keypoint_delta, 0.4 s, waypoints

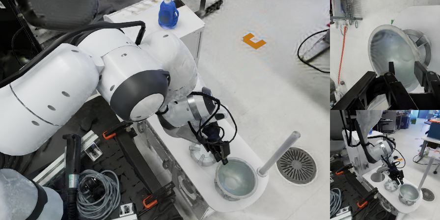R 209 971 372, 38 71 -58, -47 70 55, 36. Camera 1113, 0 86 52, 100 0 0

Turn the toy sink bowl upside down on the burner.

R464550534536441493551459474
